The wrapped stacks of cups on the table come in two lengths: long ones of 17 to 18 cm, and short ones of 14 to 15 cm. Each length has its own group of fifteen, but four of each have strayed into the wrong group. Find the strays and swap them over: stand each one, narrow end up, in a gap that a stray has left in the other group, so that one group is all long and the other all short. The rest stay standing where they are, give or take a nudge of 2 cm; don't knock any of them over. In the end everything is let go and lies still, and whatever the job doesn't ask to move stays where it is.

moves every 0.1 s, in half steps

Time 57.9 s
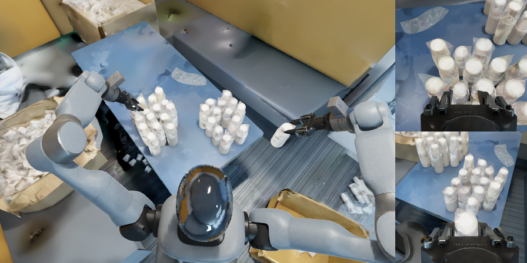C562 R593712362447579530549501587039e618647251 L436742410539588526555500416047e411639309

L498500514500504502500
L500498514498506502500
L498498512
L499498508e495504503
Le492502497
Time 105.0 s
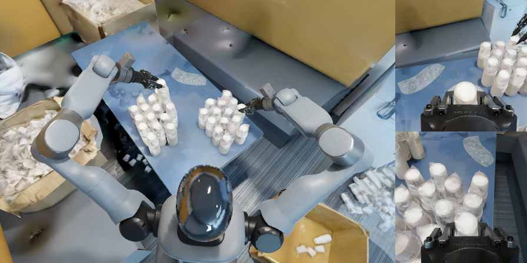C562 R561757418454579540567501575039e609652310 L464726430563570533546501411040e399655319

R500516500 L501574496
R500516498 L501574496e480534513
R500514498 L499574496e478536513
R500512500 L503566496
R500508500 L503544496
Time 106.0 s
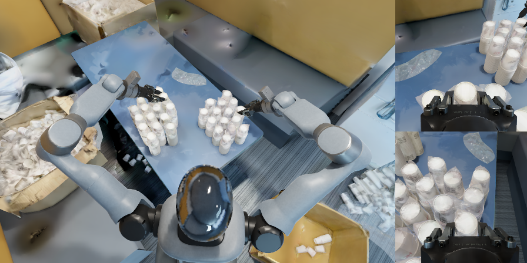C562 R561762417454580540567501575039e609654312 L464750430563570532545500411040e396664324

L498516498
R500502500 L500514500
L500514500
R500504500 L500512500
L498512500
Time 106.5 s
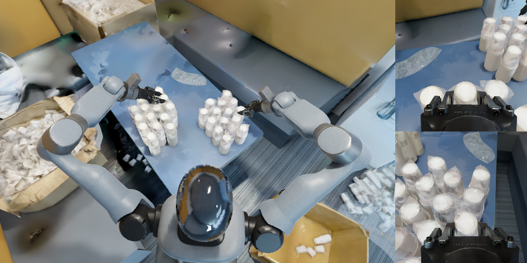C562 R561762417454579540567501575039e609654312 L464753430563570532545500411040e395665325

R500502500 L498510498
R500502500 L500510498
L500508500
L500506500
hold
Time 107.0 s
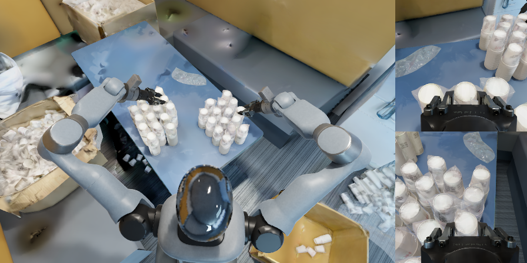C562 R561762417454579540567501575039e609654312 L464755430563570532545500411040e395666325

R500500500500500500514 L498500500500500500514
R500500500500500500508 L498498500500500500507
R500500500500500500505
hold
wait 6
R507472493 L491474495
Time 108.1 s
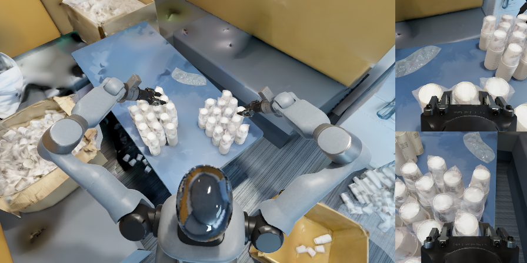C562 R561762417454579540567501575047e609654311 L463754429563571532545500411047e395665325

R514444488 L481450491
R521430483 L477436489
R521434477500498498500 L474440486500498502500
R526448461 L466452471
R529456453e531492438 L463466459500496502500e463500445
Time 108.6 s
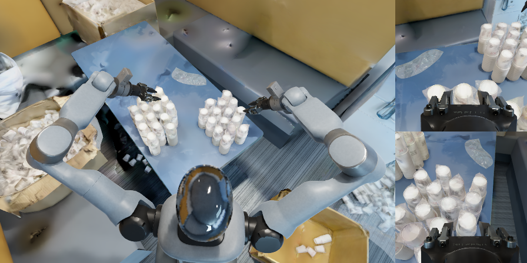C562 R566747411455580540566500575047e612648300 L456741425562571533547500412047e391662315

R530470442498498500540e537500432 L460482450498496502540e458510438
R527474437498498500540 L465486447500498500540
R527476437498498500540 L465490445500498500540
R529476435498498500527 L463492443498496502527
R529478437498498500515 L465492443498496502516
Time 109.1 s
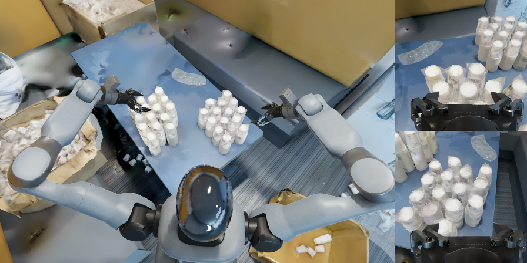C562 R574741395454581538564501577099e619648283 L445738412559573535550500413099e381665299

R527478439500498500507 L465490445500498502507
R526480443500498498500 L463492445
R523480447 L465490445500498500500
R521482450498498500500 L463492445498496502500
R520484454 L465490445e497494437
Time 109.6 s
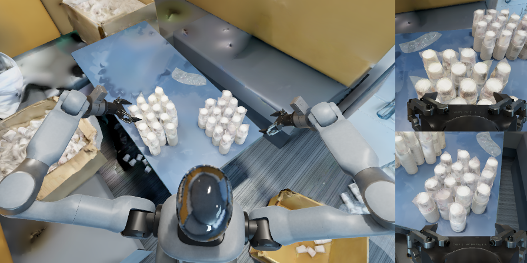C562 R580736381455581536563500578102e621648268 L434736398557574535552500415102e375670283

R519486462 L463488446500496502500e504484438
R517486464 L459490446
R515488466500498500500 L463490445500496502500
R514488470 L461492446
R514490474 L461492446500498502500e522472442
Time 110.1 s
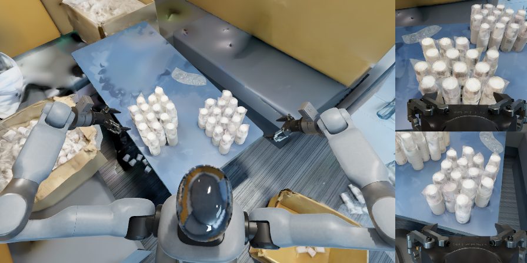C562 R585733373454582536562500578102e622649259 L424734384555575536555500416102e377666268

R511490475 L459492448498496502500e526470445
R506494485 L476494468
R504496488498500498500 L479496473
R506496487 L478496467500498502500
R506494487 L472494468
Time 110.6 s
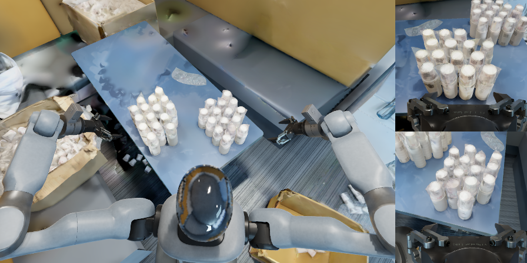C562 R586732369455582535562500579102e621649255 L416732375553576537557500418102e381662258

R505496493 L487496480
R503498492 L488500484
R505498493 L488498482
R503498494 L488496482500498502500
R503498494 L490498485
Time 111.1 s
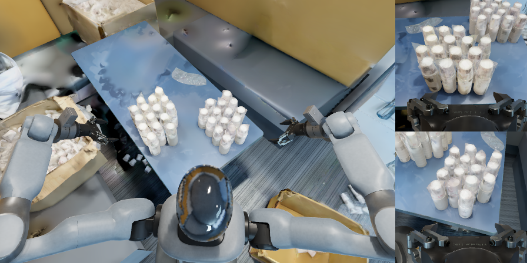C562 R587732368455582535562501578102e621649253 L413732371552576538558500418102e383661254

R503498494 L493498489
R503498496 L493500491
R503498496 L493498491
R503498496 L493498491
R501498496e492490499 L493498491
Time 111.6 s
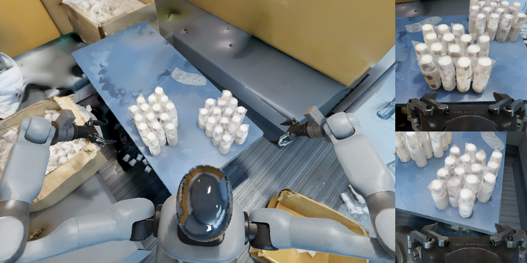C562 R587731367455582535562500578102e621649253 L412731368552577537558500418102e384661252

R501498496e492490501 L495498493
L497500495
hold
hold
hold
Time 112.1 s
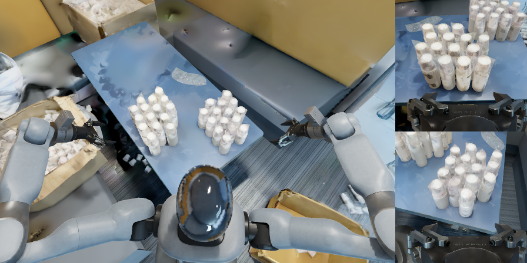C562 R588731367455582535562500578102e620648253 L411731368552577537558500418102e384661252

hold
hold
hold
hold
hold
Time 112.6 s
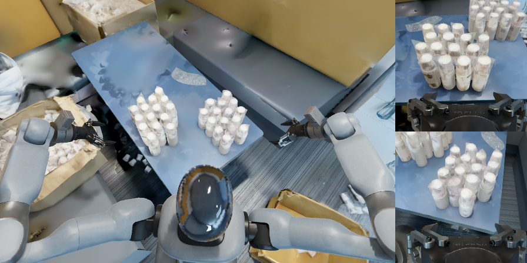C562 R588731367455582535562500578102e620648253 L411731368552577537558501418102e384660251

hold
hold
hold
hold
hold
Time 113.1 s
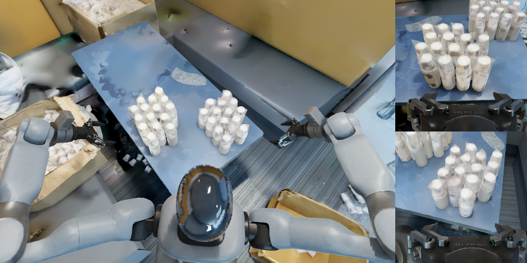C562 R588731367455582535562500578102e620648252 L411731368552577537558501418102e384660251

done
